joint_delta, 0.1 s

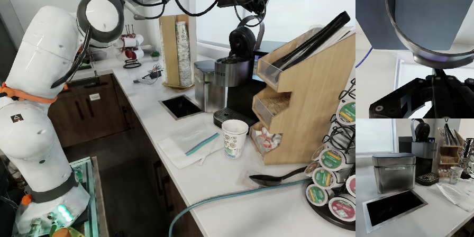R joints 18 37 -21 -49 13 129 -4, 875 85 439, 68 4 -73, -8 100 -3, 0. Camera 201 -553 482, 33 80 -49, 90 -43 -8

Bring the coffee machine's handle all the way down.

R488502511511517500487499
